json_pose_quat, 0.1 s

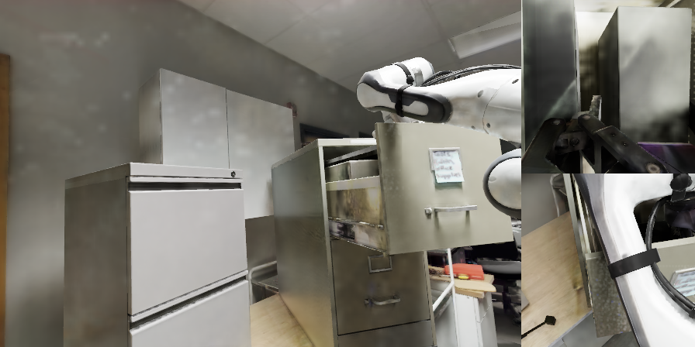R 239 -289 597, -26 -12 -96, -81 56 15, 79. Camera 56 522 591, 73 -68 8, -68 -73 -5
{"arm": {"position": [0.239, -0.289, 0.597], "rotation": [0.146, 0.469, -0.871, -0.008], "gripper": 0.079}}

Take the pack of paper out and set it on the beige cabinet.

{"arm": {"position": [0.240, -0.284, 0.582], "rotation": [0.126, 0.474, -0.871, 0.021], "gripper": 0.072}}
